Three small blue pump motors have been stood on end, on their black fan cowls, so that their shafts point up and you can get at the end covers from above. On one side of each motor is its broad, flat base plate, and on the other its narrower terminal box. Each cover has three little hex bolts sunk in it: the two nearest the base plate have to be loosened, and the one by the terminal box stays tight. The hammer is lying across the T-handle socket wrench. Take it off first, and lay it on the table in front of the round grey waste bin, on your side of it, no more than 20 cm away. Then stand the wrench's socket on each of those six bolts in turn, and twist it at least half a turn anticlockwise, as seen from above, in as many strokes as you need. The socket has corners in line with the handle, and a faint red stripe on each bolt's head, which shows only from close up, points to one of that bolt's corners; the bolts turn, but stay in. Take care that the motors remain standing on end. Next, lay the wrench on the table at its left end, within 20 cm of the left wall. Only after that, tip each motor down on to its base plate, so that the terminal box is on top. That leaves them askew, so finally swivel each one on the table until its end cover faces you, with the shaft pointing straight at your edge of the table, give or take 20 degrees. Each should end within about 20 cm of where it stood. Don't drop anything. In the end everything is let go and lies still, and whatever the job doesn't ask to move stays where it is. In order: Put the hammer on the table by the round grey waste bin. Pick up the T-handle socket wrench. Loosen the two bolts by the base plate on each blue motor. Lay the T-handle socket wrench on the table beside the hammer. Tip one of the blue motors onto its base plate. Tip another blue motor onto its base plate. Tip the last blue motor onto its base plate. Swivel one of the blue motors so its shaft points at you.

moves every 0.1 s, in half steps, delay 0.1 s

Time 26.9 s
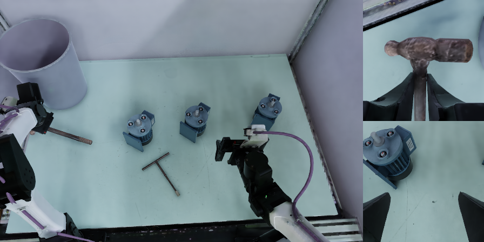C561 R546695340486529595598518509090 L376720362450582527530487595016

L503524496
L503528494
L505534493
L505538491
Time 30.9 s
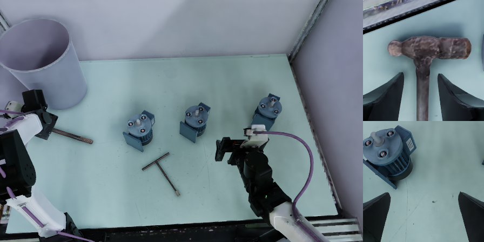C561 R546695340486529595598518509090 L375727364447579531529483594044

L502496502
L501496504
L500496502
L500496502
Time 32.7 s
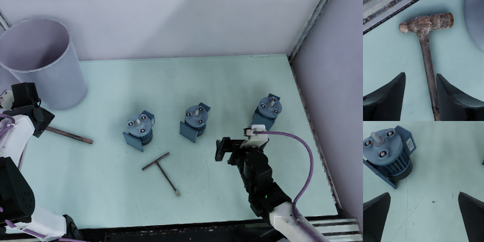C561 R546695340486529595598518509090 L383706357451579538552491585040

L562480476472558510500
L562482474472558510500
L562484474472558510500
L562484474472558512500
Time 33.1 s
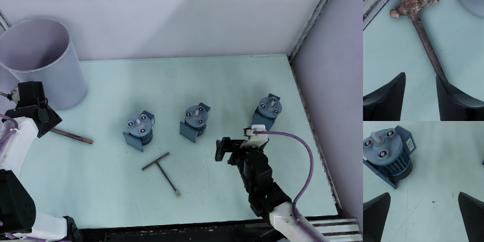C561 R546695340486529595598518509090 L391702354458580542572502569040

L562482474472558512500
L562480476472558512500
L560478476472556510500
L559472480474556511500
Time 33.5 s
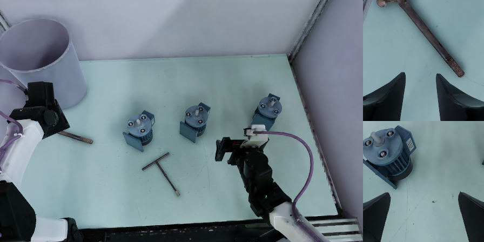C561 R546695340486529595598518509090 L400699350464583542587513547040

L559470480476556511500
L559470478476558511500
L560472476476558511500
L558472475474558511500
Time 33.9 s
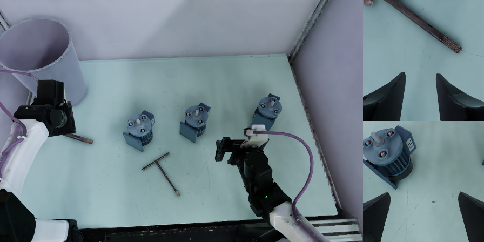C561 R546695340486529595598518509090 L408695347471586543595521522040

L558472475474556511500
L558472475474556513500
L558472473474556513500
L558474473474556513500
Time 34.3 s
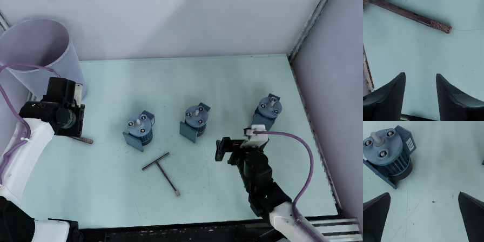C561 R546695340486529595598518509090 L416690344477588541596527495040

L556476471474556511500
L556476471472556510500
L556482471472556512500
L558486473472556512500
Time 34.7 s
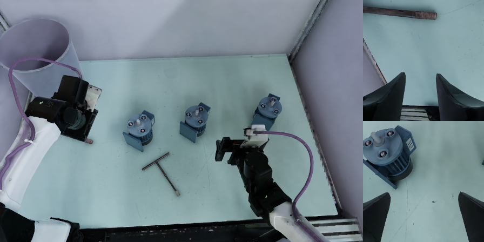C561 R546695340486529595598518509090 L424685340483591539590530469040

L558502475472558512500
L557512477472558512500
L557524481474558513500
L558528485476558513500
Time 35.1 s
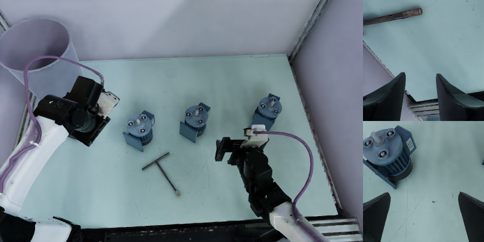C561 R546695340486529595598518509090 L432684337488593535577531444040

L560534490480558512500
L560540490480558512500
L560548490480560512500
L560554490478560511500
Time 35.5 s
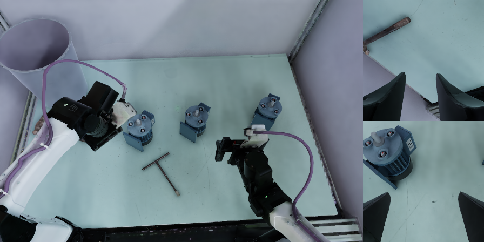C561 R546695340486529595598518509090 L440685335493594533558531425040

L562558492480560512500
L566556492480560512500
L566556492483560510500
L566556492483560510500
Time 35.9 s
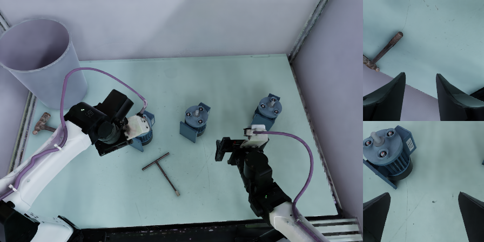C561 R546695340486529595598518509090 L448690333496596529534528410040

L564558490483560510500
L564558490483562510500
L566558488483562510500
L566558488483562510500
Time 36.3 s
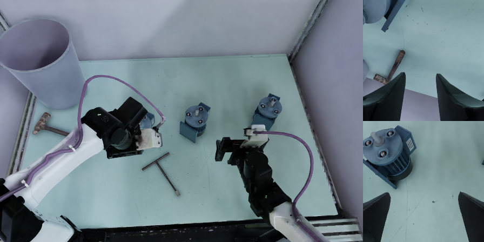C561 R546695340486529595598518509090 L456695332500597525508525403040

L564558486482562512500
L564558486480562512500
L563558484480560512500
L563558484480560512500
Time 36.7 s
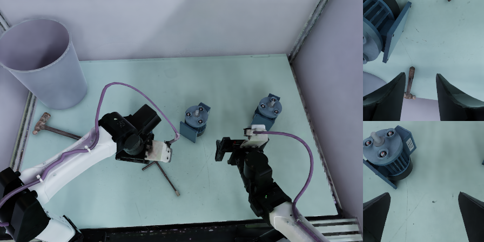C561 R546695340486529595598518509090 L464700331501598519480519404040

L565554484483562510500
L569550485483562508500
L571548485485562508500
L570546487485562506500
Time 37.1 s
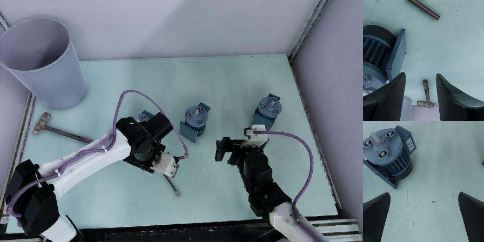C561 R546695340486529595598518509090 L471706329501599513454512412040

L572544487485562506500
L570544487483562506500
L564546486485556506500
L556550485485548506500
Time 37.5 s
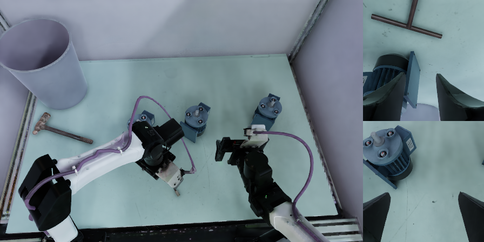C561 R546695340486529595598518509090 L480710328500600508433506426040

L544548486487538506500
L536544489489530505500
L530540490490522503500
L526538489490518501500
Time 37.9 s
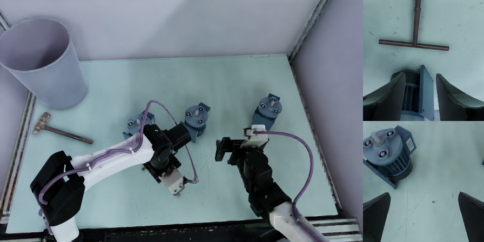C561 R546695340486529595598518509090 L483714328500600506423503436040

L524540487490516503500
L520544484489514505500
L518546482489514505500
L517544480489514505500
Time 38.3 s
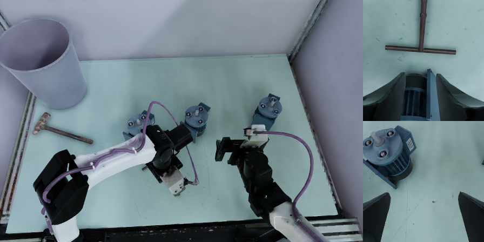C561 R546695340486529595598518509090 L485716328501600506420504440040

L513540479489512505500
L507538479489508507500
L503538476489508509500
L501536476487506508500
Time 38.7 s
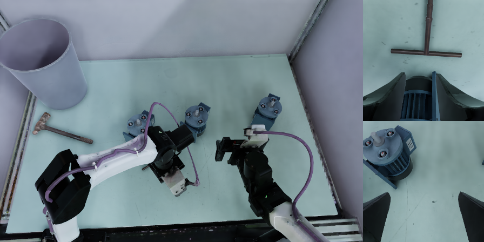C561 R546695340486529595598518509090 L487717329502600507419506441040

L499536476487506508500
L499536478487506508500
L499532480489506509500
L498520484493504505500
